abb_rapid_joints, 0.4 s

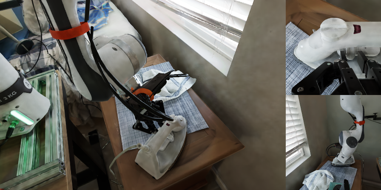R joints -17 33 -9 -139 -138 151 -2, 387 -245 69, 28 -55 -79, -89 -45 0, 26. Camera 273 -488 551, 19 65 -74, 91 -40 -12
MoveAbsJ [-16.7,33.0,-8.5,-139.0,-138.1,151.3,-2.0], vmax, fine, tool0;
g_MoveTo 25.6;

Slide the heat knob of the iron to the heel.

MoveAbsJ [-16.8,32.9,-8.5,-139.1,-138.2,151.3,-2.0], vmax, fine, tool0;
g_MoveTo 0.0;
